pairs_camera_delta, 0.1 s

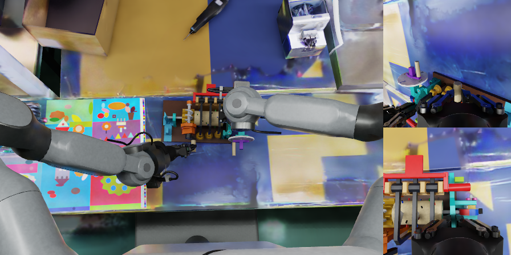R 126 -26 1097, -1 8 100, 100 3 1, 10. L 4 62 1084, 55 -12 83, -82 14 56, 15. Camera 1135, 0 -26 -96

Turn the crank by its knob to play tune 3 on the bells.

R: grip=-10 | L: position x=+10 y=-1 z=-10 rotation rx=+0.0 ry=+0.7 rz=+0.2 grip=-15
